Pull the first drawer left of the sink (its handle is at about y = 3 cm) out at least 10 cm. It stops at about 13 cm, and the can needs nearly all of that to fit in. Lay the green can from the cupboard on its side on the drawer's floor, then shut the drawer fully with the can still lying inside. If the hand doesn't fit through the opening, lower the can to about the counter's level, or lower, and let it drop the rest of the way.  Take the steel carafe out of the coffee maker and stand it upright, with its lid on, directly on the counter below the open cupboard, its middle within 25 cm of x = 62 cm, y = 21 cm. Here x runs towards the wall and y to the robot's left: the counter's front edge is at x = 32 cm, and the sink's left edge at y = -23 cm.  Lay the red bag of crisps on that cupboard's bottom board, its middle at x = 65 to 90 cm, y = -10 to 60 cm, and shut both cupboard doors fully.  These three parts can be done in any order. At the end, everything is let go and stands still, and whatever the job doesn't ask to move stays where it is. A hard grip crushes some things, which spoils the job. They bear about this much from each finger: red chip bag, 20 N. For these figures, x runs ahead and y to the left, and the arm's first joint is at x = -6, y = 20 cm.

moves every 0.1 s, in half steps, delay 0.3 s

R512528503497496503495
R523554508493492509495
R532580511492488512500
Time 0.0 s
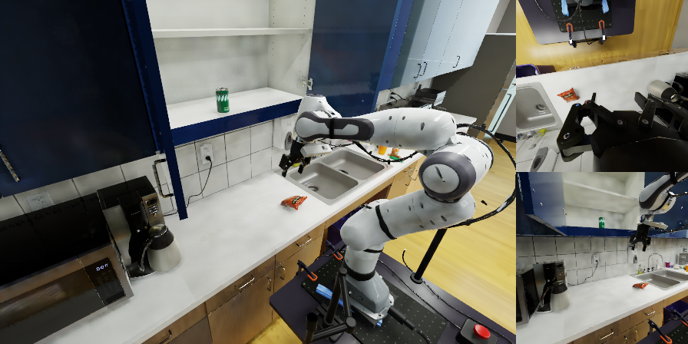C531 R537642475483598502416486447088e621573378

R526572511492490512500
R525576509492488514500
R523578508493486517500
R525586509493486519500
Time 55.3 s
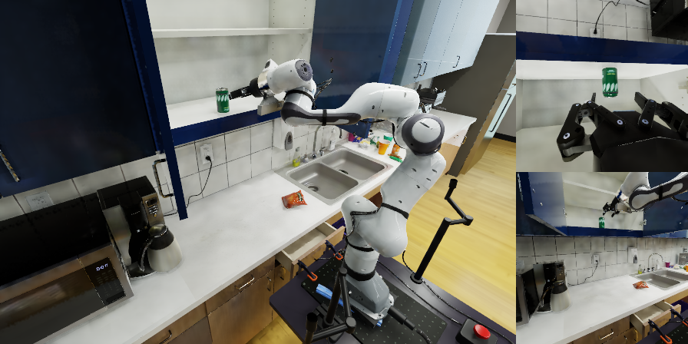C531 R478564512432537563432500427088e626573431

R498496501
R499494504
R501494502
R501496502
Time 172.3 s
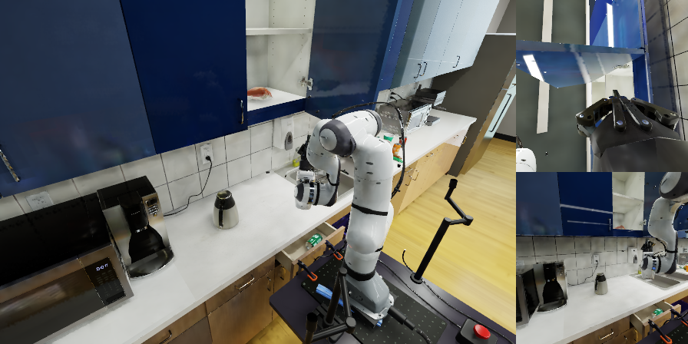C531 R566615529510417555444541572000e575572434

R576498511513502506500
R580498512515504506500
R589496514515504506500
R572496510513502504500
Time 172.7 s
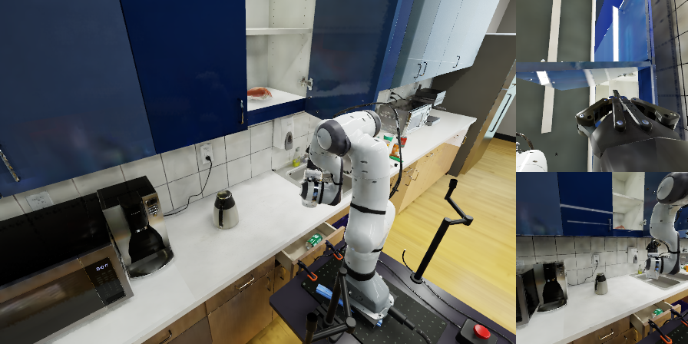C531 R577615532514416552446537575000e575574438

R574498510513502504500
R578498509515504506500
R588498512517504507500
R570496509515502504500
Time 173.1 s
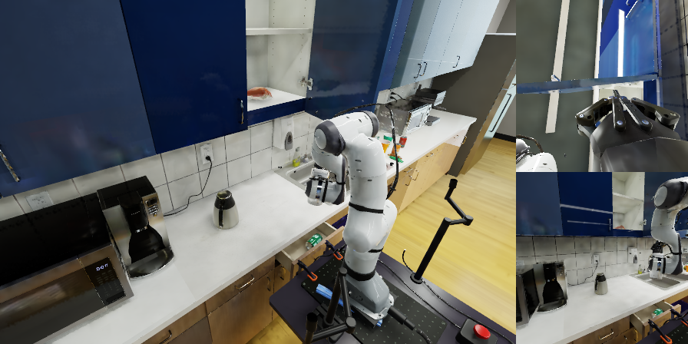C531 R589616536517414548448534579000e575576443

R572496512513504504500
R576498511515504504500
R586498513515504504500
R570498511513502504500
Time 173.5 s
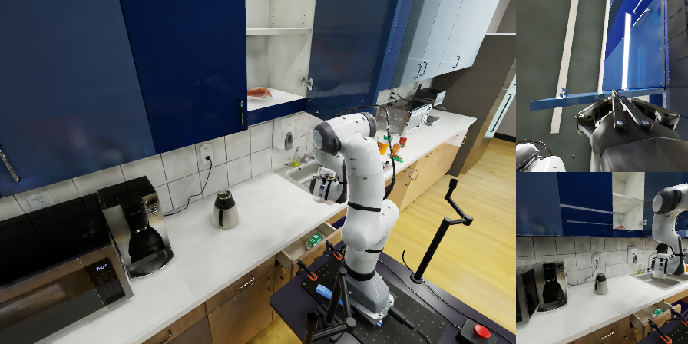C531 R601616539522413544451529582000e575579448

R569484513513502504500
R571468514513504506500
R564464509511502505500e530494504
R545442504509500507500e537472477
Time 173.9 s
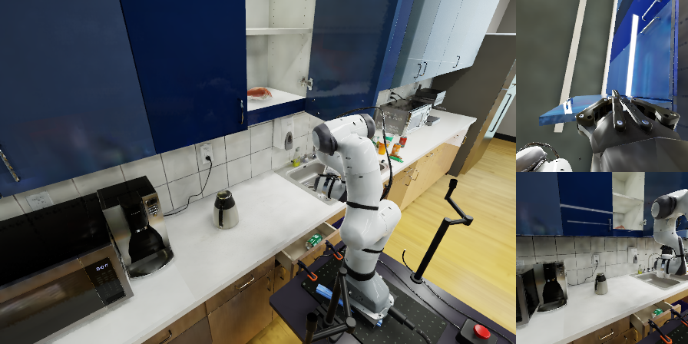C531 R612616542524411539454524585000e577582453

R523424498505498505500
R508406494503496505500
R501392490500496506500
R502416486498496506500
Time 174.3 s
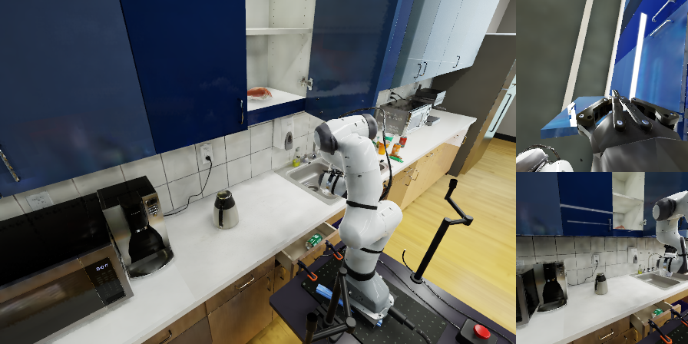C531 R620612544526409533457520588000e579582454

R503446482496498507500
R502478480496498505500
R499494483495496503500
R496500486496496501500
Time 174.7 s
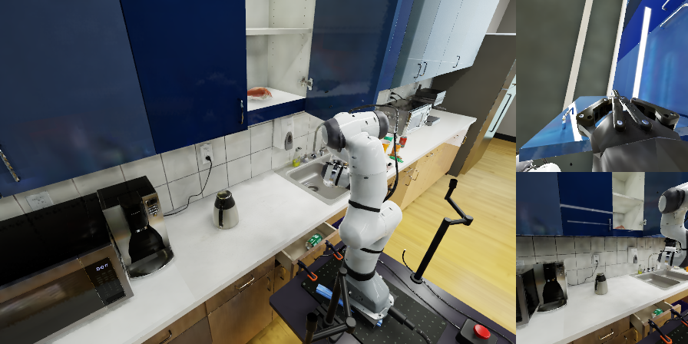C531 R620599545526409531456517588000e584577447

R497498487496496501500
R499494487
R501492490
R502494494
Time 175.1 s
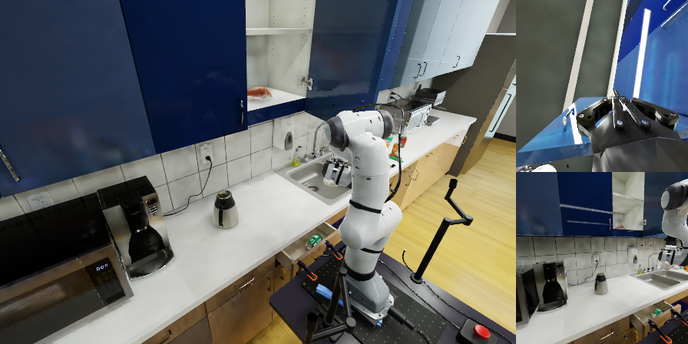C531 R620598544527409532456518588000e585575444

R502496499
hold
hold
R499502504
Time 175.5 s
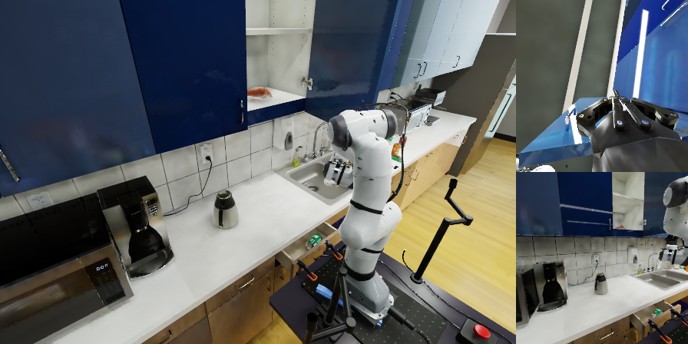C531 R620597542527410533455519587000e587573442

R499502504
R475502493
R453502483
R442502471498500499500
R443500459
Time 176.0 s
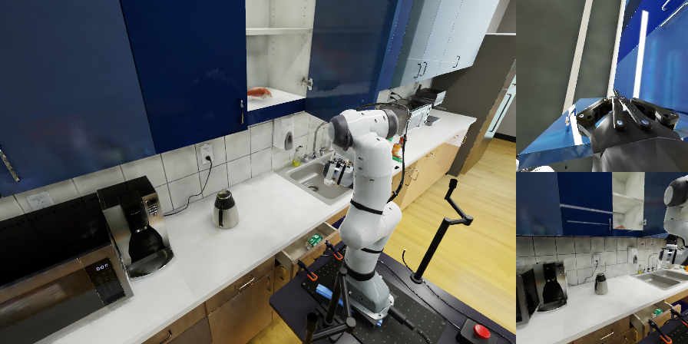C531 R620597542527410534455519587000e587573441

R442496447496502499500
R441492438494504498500
R431490433492504498500
R424488431491504495500
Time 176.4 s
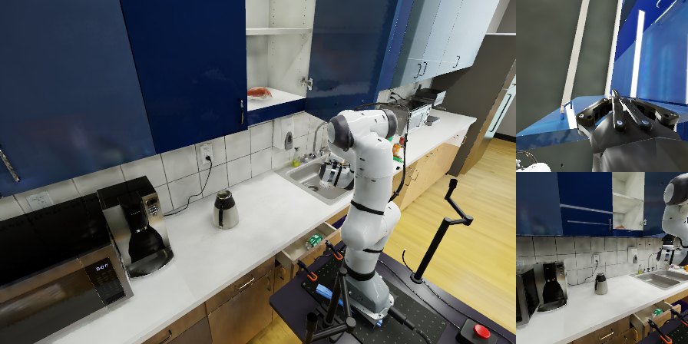C531 R612598541526410536454522586000e586572439

R423486435493504496500
R417482440493504496500
R416482443493506496500
R413482447491506495500
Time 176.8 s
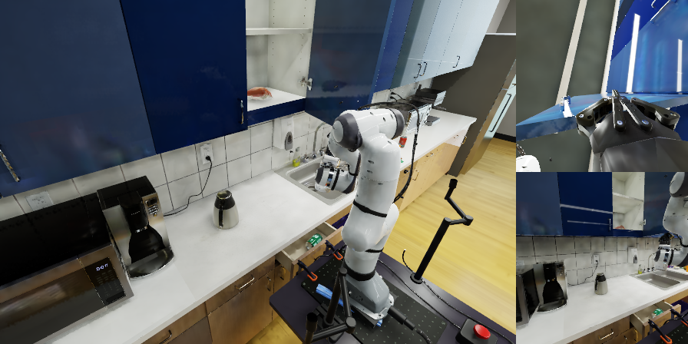C531 R602599535525412542456528585000e588569433

R433484458493504496500
R431484464492504498500
R429486472490504499500
R421490478488506499500
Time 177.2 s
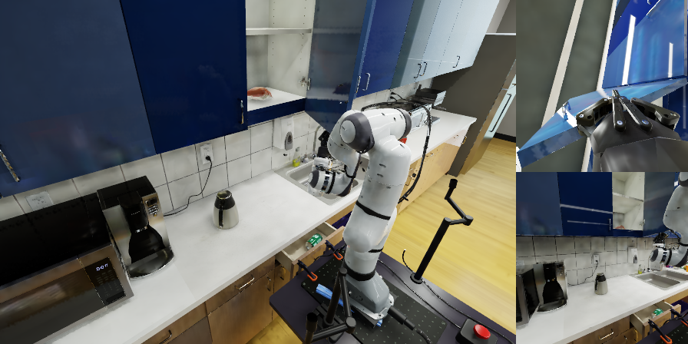C531 R589598529523414546458534584000e591567426

R437490480490506499500
R433490486490506499500
R430490491490506499500
R422492497487508501500
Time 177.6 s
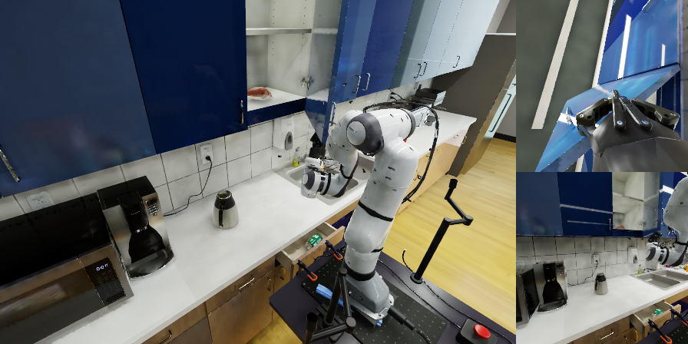C531 R577597526520416551460540582000e593566421

R437492501489508501500
R431492510489508501500
R427492517489508501500
R419492523487508501500
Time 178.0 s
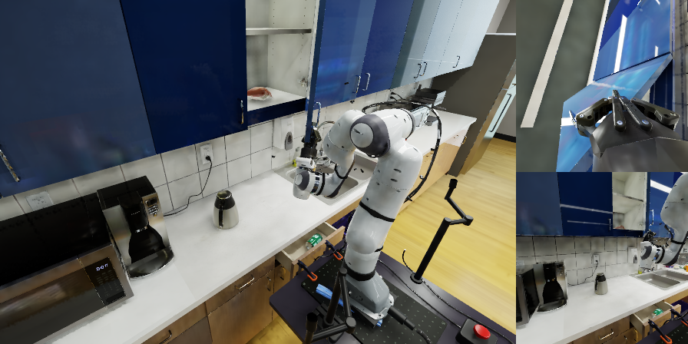C531 R565597524518419555462546580000e593565419

R434494521489508501500
R428496528490508499500
R424500535490508499500
R415504543488508499500
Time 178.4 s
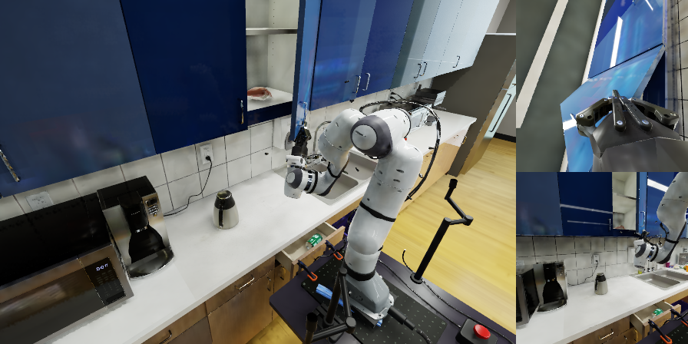C531 R554596525518422560464552578000e591565418

R432504537491508502500
R426504542489508501500
R424504549489508501500
R433504548489508501500
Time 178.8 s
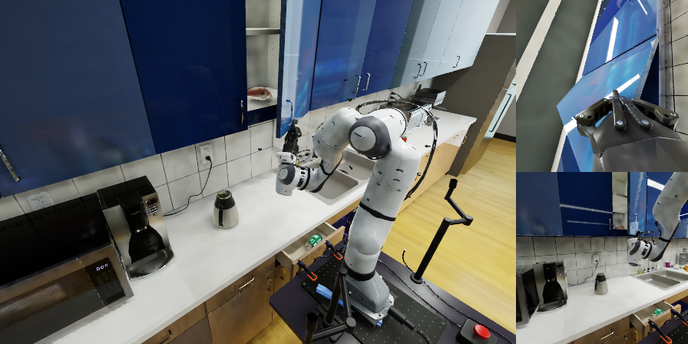C531 R544595528517425564467557575000e589565418

R429504553490508499500
R429504553490508499500
R444504545491508502500
R450504544491508502500
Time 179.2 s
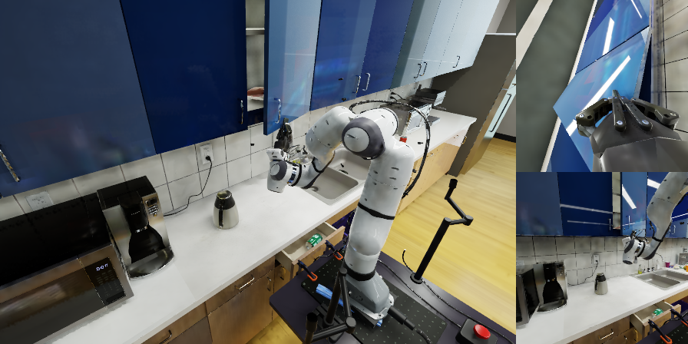C531 R534595533516429568469562572000e584566420

R457506542491508504500
R469510537493506504500
R473512536493506504500
R476516533493506504500
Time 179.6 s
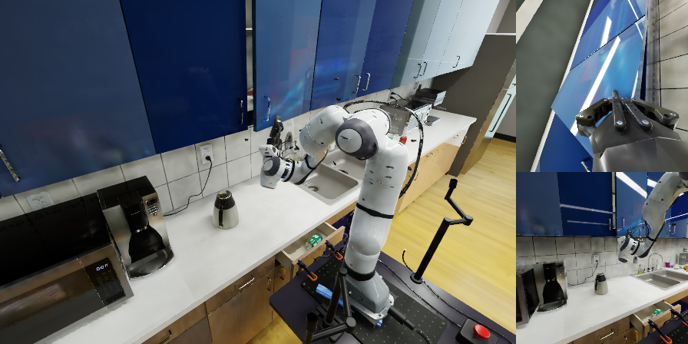C531 R525594538515431571472566570000e580568422

R478516533493506504500
R484516527495506505500
R485518525496506505500
R487518525496506505500
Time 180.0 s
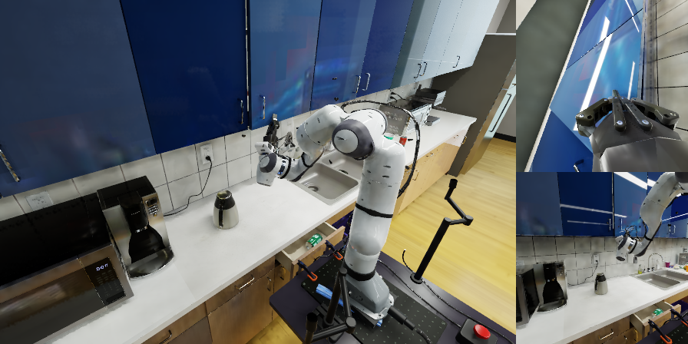C531 R521593542515433573473568568000e578568423

R486520527496506505500
R484518529496506505500
R486518529496506505500
R489518526495506505500
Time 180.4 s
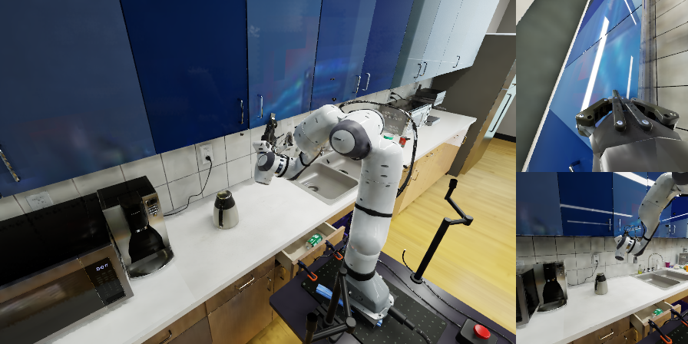C531 R519593544515433573473568568000e577569424

R489518526497504503500
R489518526497504503500
R489518526497504503500
R489518526497504503500
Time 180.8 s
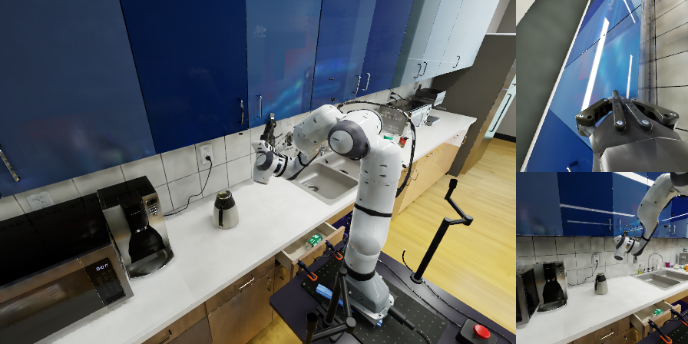C531 R519593544516433573474568568000e576569424

R489518526497504503500
R489518526496504505500
R489518526496504505500
R508530508496504505500
R530540490495504505500
R550552470495504505500
R553548467496502505500
R566554464487504511500
R575562469479506515500
R574560473474506518500
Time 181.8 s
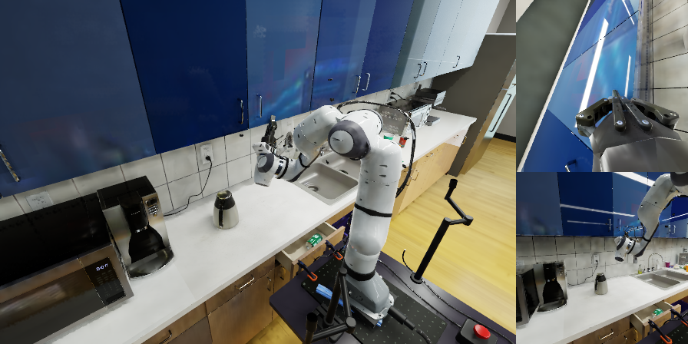C531 R521597543516435574475570567000e576569424

R571568482466506519500
R571576493456506523500
R555558495466506519500
R557560497466506519500
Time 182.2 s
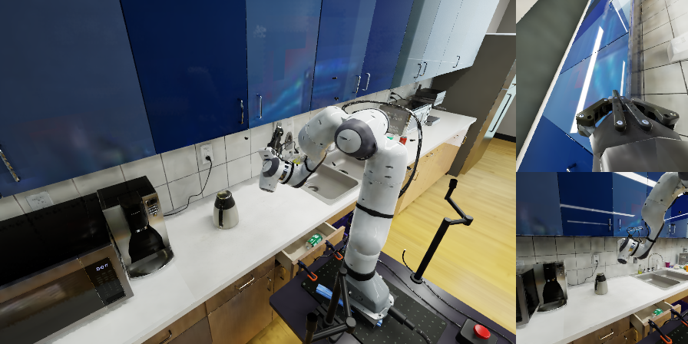C531 R529605540519442579475575561000e581567421

R560568502459508520500
R553558502467508516500
R559560504464510517500
R567568506460512518500
